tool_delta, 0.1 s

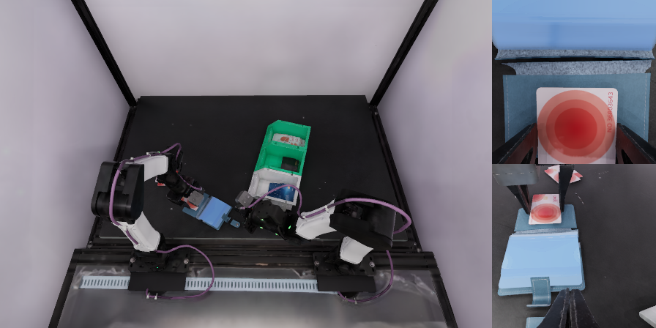R -43 889 350, -74 46 48, 55 0 84, 0. L -222 948 412, 31 94 -13, -49 4 -87, 53. Camera 965, -1 86 51, 100 2 0

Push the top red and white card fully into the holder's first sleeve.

R497489502505504497500 L500500500500500500495
